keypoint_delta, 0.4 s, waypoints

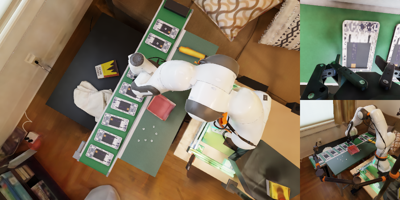R -63 1143 273, 0 100 0, -43 0 -90, 89. Camera 1407, 0 100 10, 100 0 0

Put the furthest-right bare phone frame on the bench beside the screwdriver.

R499509500500499500500499500
